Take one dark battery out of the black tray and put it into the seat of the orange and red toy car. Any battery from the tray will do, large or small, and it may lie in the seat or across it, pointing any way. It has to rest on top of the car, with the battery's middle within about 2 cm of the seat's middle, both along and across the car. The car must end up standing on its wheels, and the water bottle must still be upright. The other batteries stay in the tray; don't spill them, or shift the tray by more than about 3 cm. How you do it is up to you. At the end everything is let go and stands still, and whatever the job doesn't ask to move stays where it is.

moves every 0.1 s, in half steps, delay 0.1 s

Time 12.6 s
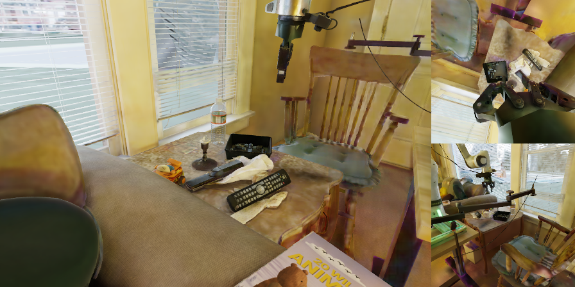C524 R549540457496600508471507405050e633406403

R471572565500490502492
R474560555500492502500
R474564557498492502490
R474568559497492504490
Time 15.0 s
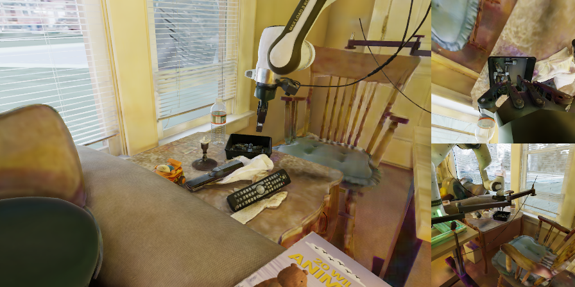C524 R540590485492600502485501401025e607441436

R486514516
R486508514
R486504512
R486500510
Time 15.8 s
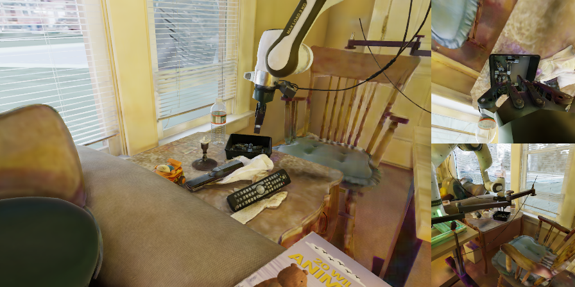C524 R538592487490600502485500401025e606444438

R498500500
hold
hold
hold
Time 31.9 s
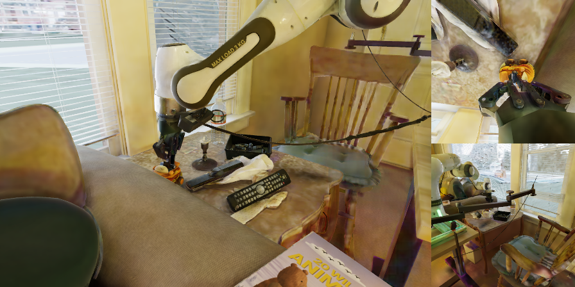C524 R464600433491600504458500409020e577489406

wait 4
R498492502
R498484502
R500462502
R502442500
R512408498
R523380495
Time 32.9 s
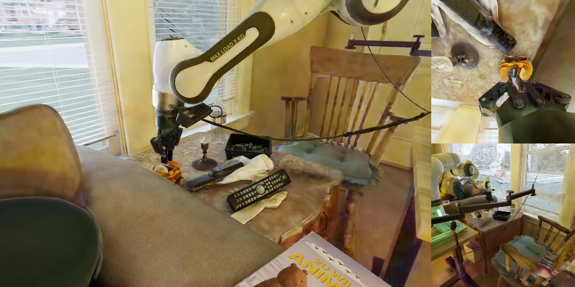C524 R462596434489599505458500409020e577485406

R546362488499500496540
R567352483499500494540
R569394481499500494540
R563438483499500494540
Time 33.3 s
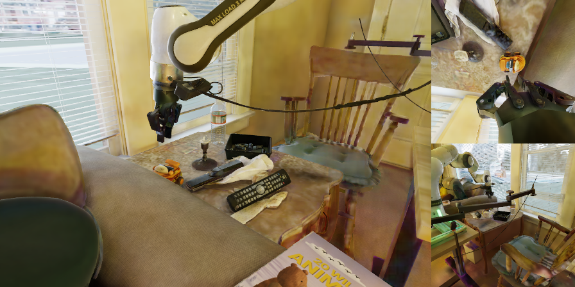C524 R462576434489599505458500409037e578469405

R550480487499500496540
R538504491499500496537
R525510493498500498527
R517508496500500500517
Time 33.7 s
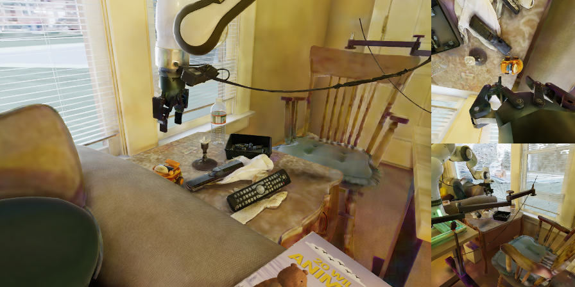C524 R468571432492600504458501409075e580459405

R508502497500500502508
R504498499
hold
hold
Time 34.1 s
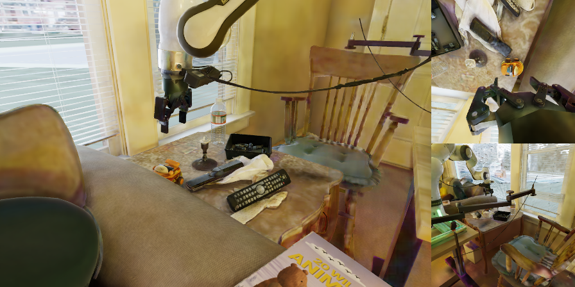C524 R469571432492600504458501409088e581457405

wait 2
R498502502
R498502502
R498502502
R498502502
R498502502
R498502502
R498502502
R498502502
R496502499
R496502499
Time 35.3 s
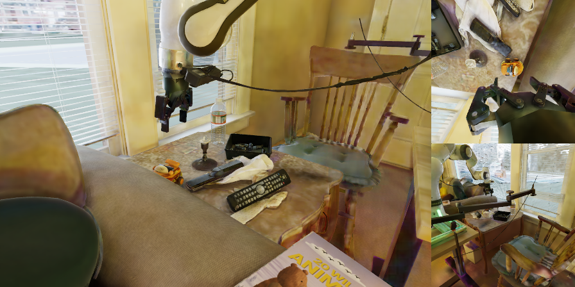C524 R469571432491600504458500409088e581456405

R496502499
R498502502
R498502502
R498502502
R498502502
R498502502
R498502502
R498502502
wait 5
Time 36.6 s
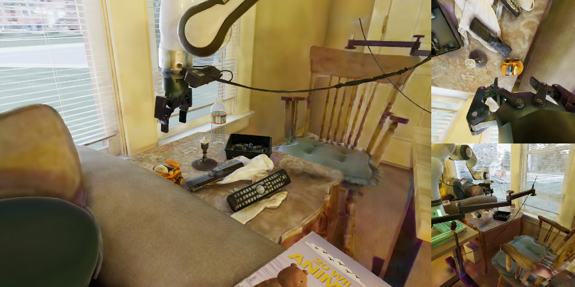C524 R469571432491600504458500409088e581457405

done
